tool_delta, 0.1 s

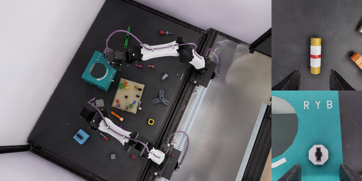R -130 1224 451, -54 81 24, 42 1 91, 39. L -197 1312 147, -5 96 28, 99 0 16, 31. Camera 1369, 0 98 22, 100 0 0

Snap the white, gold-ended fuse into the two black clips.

R500500500500500500501 L502499512500499501499
